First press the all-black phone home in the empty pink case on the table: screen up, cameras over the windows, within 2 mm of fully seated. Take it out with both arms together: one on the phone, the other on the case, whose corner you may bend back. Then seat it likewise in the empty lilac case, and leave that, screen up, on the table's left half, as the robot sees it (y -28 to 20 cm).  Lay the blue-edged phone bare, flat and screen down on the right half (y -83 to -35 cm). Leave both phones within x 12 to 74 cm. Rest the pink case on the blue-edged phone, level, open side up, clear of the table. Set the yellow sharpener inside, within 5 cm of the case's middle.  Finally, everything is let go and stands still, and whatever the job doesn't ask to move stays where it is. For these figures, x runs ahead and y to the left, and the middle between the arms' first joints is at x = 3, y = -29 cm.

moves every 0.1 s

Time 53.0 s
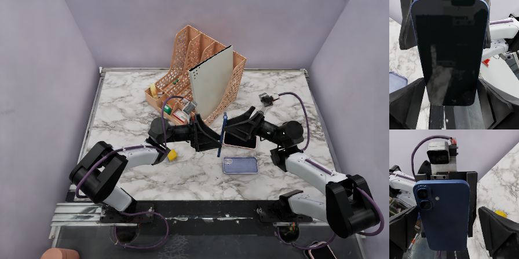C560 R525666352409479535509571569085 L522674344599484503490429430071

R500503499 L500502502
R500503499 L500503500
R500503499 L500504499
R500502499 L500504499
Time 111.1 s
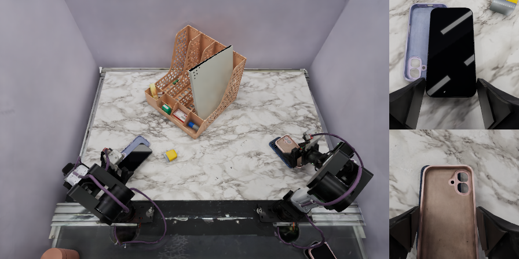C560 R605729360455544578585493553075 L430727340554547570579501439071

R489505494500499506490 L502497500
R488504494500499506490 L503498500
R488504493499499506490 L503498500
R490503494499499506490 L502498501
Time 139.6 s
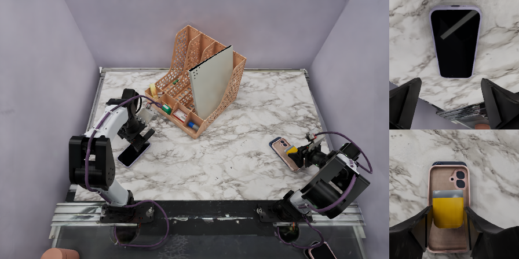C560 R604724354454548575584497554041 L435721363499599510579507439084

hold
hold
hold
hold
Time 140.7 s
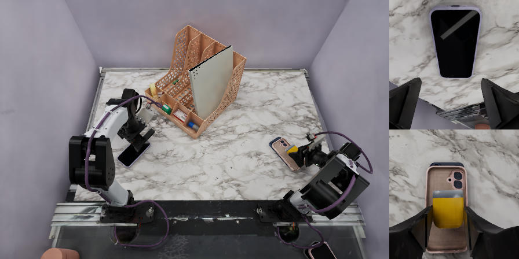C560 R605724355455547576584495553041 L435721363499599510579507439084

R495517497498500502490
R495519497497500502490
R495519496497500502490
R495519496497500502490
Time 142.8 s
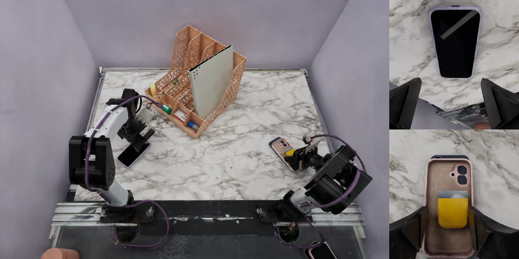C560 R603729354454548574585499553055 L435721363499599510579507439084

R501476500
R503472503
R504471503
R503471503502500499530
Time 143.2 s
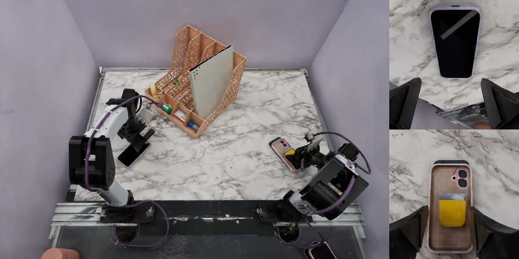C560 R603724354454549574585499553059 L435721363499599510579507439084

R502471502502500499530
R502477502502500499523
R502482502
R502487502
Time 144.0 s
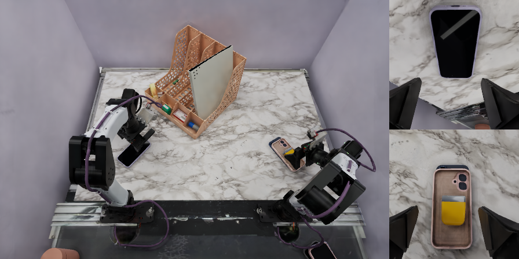C560 R603719354454549574585499553085 L435721363499599510579507439084

R503493503
R501497501
hold
hold
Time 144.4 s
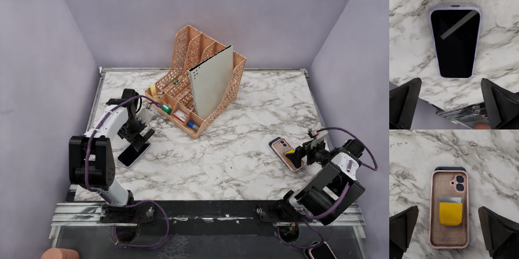C560 R603718354454548575585498553085 L435721363499599510579507439084

hold
hold
hold
hold
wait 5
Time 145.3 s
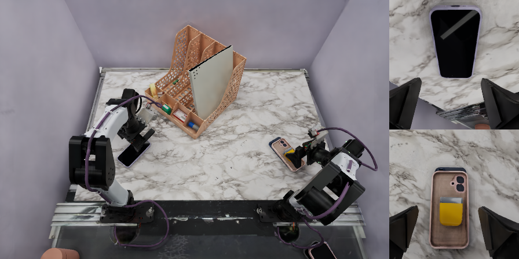C560 R603718354454548575585498553085 L435721363499599510579507439084

hold
hold
hold
hold
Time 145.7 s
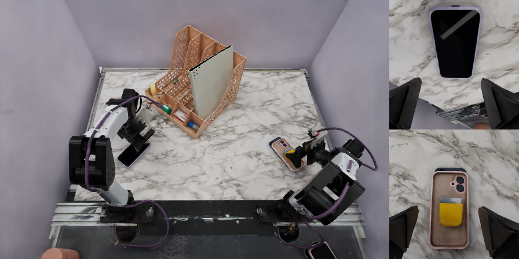C560 R603718354454548575585498553085 L435721363499599510579507439084

done
